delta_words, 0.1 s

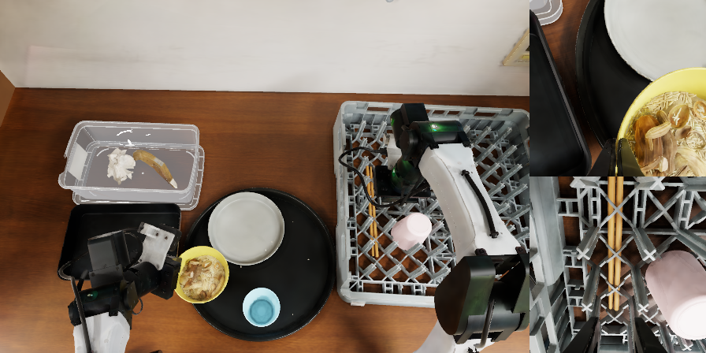R 269 758 324, 1 100 1, 100 -1 -6, 22. L -186 805 197, 37 79 49, 91 -19 -38, 4. Camera 913, 0 90 44, 100 0 0

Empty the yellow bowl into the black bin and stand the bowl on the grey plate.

R right 0 tipaway 0 open 1 L left 32 up 21 away 17 tipaway 2 cw 3 tipleft 3 close 4
